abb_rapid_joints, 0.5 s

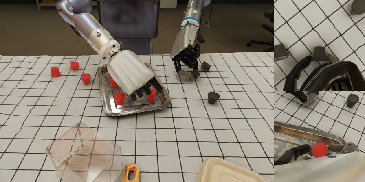R joints 69 -109 15 -50 -71 25 16, 438 78 34, -34 62 -71, 88 48 0, 33, tips 0 95 118, -10 126 143, -23 81 103, -33 82 79, -50 83 72. L joints -27 -96 -2 -99 61 65 106, 334 217 23, 17 23 -96, 78 -63 -1, 29, tips 15 93 117, 37 118 140, 35 78 87, 45 82 71, 57 85 57. Camera 863 31 362, -79 1 -62, 0 100 1
T_ROB_R: MoveAbsJ [69.0,-109.1,15.1,-50.4,-71.2,25.3,16.2], vmax, fine, tool0;
T_ROB_R: g_MoveTo 32.9;
T_ROB_R: Set_thumb [0.3,95.2,118.5];
T_ROB_R: Set_index [-10.0,125.6,142.9];
T_ROB_R: Set_middle [-23.1,80.6,103.0];
T_ROB_R: Set_ring [-33.1,82.2,79.0];
T_ROB_R: Set_little [-50.0,83.2,71.6];
T_ROB_L: MoveAbsJ [-27.4,-95.8,-2.4,-99.3,61.1,64.9,106.5], vmax, fine, tool0;
T_ROB_L: g_MoveTo 28.9;
T_ROB_L: Set_thumb [15.5,92.9,117.3];
T_ROB_L: Set_index [37.4,117.7,140.2];
T_ROB_L: Set_middle [35.1,78.0,87.2];
T_ROB_L: Set_ring [44.7,82.4,70.7];
T_ROB_L: Set_little [56.9,84.7,57.0];

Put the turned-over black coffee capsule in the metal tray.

T_ROB_R: MoveAbsJ [59.5,-91.6,10.0,-82.5,-53.6,36.1,-9.0], vmax, fine, tool0;
T_ROB_R: g_MoveTo 44.7;
T_ROB_R: Set_thumb [0.0,94.2,120.3];
T_ROB_R: Set_index [-9.8,127.5,143.2];
T_ROB_L: MoveAbsJ [-34.7,-84.3,-6.7,-96.3,75.7,50.4,66.5], vmax, fine, tool0;
T_ROB_L: g_MoveTo 9.9;
T_ROB_L: Set_thumb [15.5,92.8,117.5];
